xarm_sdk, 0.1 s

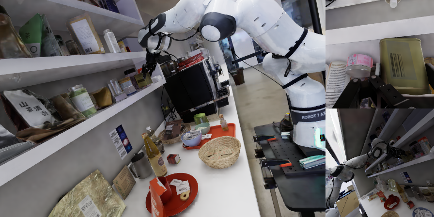R 726 -285 558, 67 -15 -73, 21 98 -1, 67. Camera 236 756 552, 40 -89 -20, -88 -31 -37
arm.set_servo_cartesian([726.1, -284.6, 557.7, -179.3, 43.2, 168.2])
arm.set_gripper_position(641)

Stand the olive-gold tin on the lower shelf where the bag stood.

arm.set_servo_cartesian([743.5, -272.1, 547.8, -179.4, 42.7, 167.5])
arm.set_gripper_position(250)
